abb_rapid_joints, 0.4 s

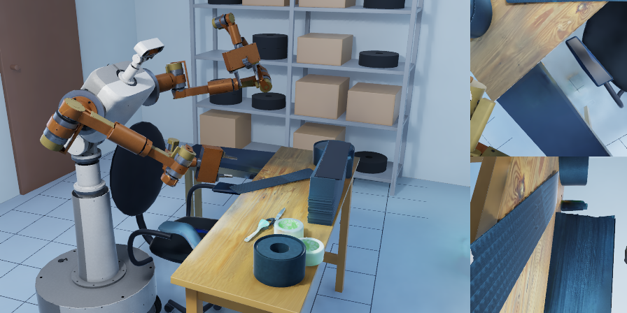R joints 7 106 -6 -81 -20 78 1, 361 240 79, 76 60 -25, 21 14 97, 77. L joints -52 48 -64 -116 -120 149 -61, 362 454 424, 30 1 -95, -63 -74 -21, 84. Camera 1075 -1678 875, -32 88 -34, 94 34 0
T_ROB_R: MoveAbsJ [6.6,105.8,-6.0,-80.6,-20.2,77.6,0.6], vmax, fine, tool0;
T_ROB_R: g_MoveTo 76.8;
T_ROB_L: MoveAbsJ [-52.0,47.6,-63.9,-115.7,-120.0,148.8,-61.3], vmax, fine, tool0;
T_ROB_L: g_MoveTo 83.6;

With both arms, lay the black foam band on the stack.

T_ROB_R: MoveAbsJ [0.4,107.6,-6.7,-74.9,-30.4,78.0,3.4], vmax, fine, tool0;
T_ROB_R: g_MoveTo 66.5;
